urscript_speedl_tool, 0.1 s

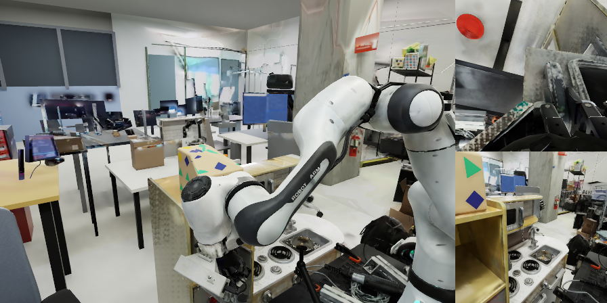R 16 524 589, 23 93 29, -81 2 58, 21. Camera 853, 0 26 97, 100 0 0

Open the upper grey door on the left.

speedl(in_tool([0.008, 0.000, -0.003, 0.00, 0.00, 0.04]), a=5)
rq_move(254)
